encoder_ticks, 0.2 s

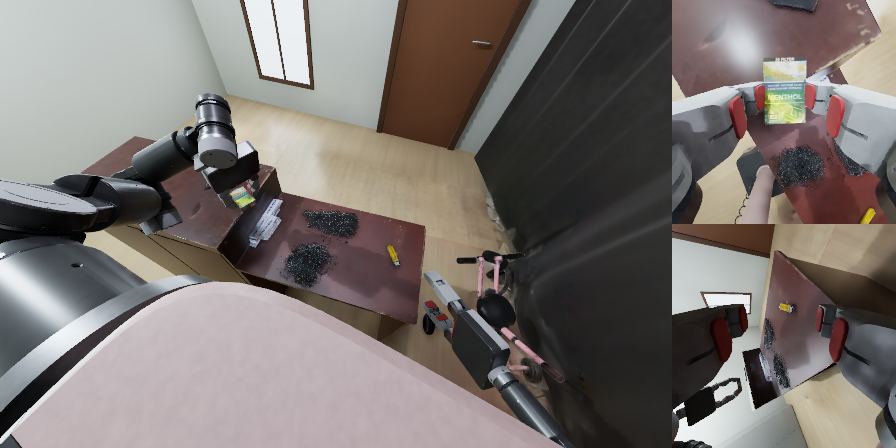R joints -127 86 -132 118 -17 -27 -95, 414 -124 133, 67 56 -50, -38 -32 -87, 106. L joints -120 -55 132 -122 -29 126 -118, 383 586 231, 12 36 -93, 94 -34 -1, 58. Torso joints 206. Base. Head 28 55. Camera 70 39 834, 51 26 -82, 47 -88 0
607,3021,551,3392,1850,1746,968,106,688,1427,3549,656,1718,3482,701,58,206,0,0,2048,2366,2673

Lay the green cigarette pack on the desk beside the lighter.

607,3021,551,3392,1850,1746,968,106,681,1374,3632,607,1761,3487,753,58,206,0,0,2048,2365,2673
